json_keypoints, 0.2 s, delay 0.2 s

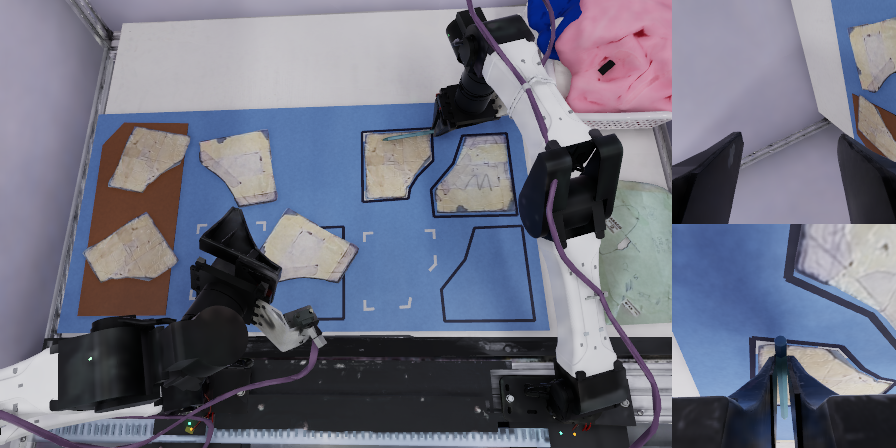R 481 -128 36, 3 3 -100, -98 -18 -4, 6. L 193 182 260, 85 -30 -43, -36 26 -90, 65. Camera 4 6 849, 33 7 -94, 3 -100 -7
{"right": {"points": [476.7, -132.2, 155.9, 493.6, -126.0, 36.5, 468.1, -130.7, 35.5]}, "left": {"points": [90.3, 218.2, 311.7, 177.5, 193.5, 222.2, 207.9, 170.9, 298.8]}}

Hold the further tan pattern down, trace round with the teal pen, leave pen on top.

{"right": {"points": [476.1, -133.2, 153.5, 488.8, -129.4, 33.8, 469.1, -132.8, 33.3]}, "left": {"points": [90.0, 218.3, 311.7, 177.9, 194.8, 222.4, 208.0, 171.8, 299.4]}}
